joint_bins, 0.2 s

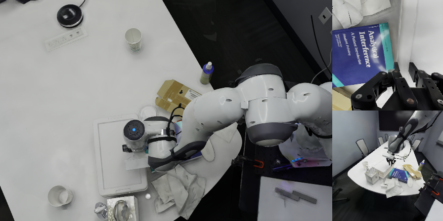R joints 11 43 -1 -105 -2 149 83, 630 112 145, 1 0 -100, 95 30 1, 26. Camera 486 355 1483, 5 -31 -95, -99 -15 0

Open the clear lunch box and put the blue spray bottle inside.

120 129 128 132 128 126 120 1
